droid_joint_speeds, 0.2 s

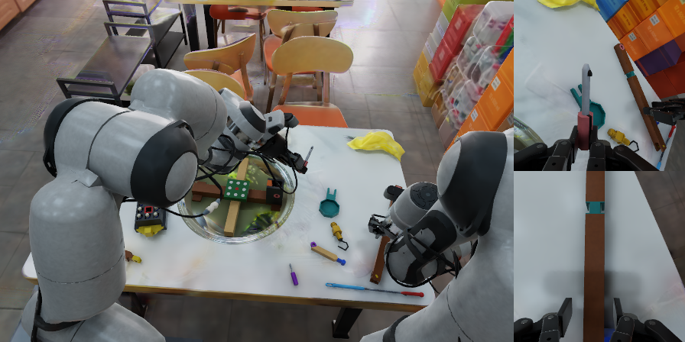R joints 8 7 -28 -163 -49 185 50, 391 -353 38, 24 -8 -97, -35 -94 -1, 49. L joints -21 21 -2 -116 -64 135 65, 543 -85 156, -2 -70 -72, -63 -55 55, 16. Camera -120 -2 952, 63 5 -78, 8 -100 0

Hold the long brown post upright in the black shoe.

[0.15, 0.16, -0.13, 0.03, 0.05, 0.13, 0.01, 0.45, 0.00, 0.00, 0.00, 0.00, 0.00, 0.00, 0.00, 0.99]
